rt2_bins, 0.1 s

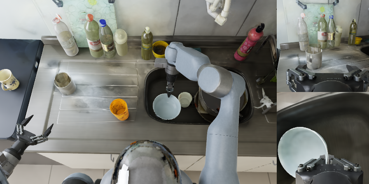R 524 -119 100, -29 1 -96, 94 -16 -29, 7. L 302 457 295, 90 -35 -26, -36 -93 -1, 103. Camera -1 3 1209, 44 4 -90, 4 -100 -3

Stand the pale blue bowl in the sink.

0 128 128 123 128 128 128 255 128 128 128 128 128 128 0
